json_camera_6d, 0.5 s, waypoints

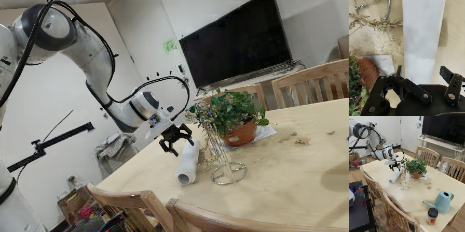R 50 154 930, 64 76 12, -74 58 34, 84. Camera 422, -40 -89 -22
{"arm": {"position": [0.050, 0.154, 0.930], "rotation": [-0.184, 0.306, -0.934, -0.743, 0.580, 0.336], "gripper": 0.084}}

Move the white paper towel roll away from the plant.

{"arm": {"position": [0.075, 0.182, 0.936], "rotation": [-0.184, 0.308, -0.933, -0.741, 0.580, 0.338], "gripper": 0.084}}
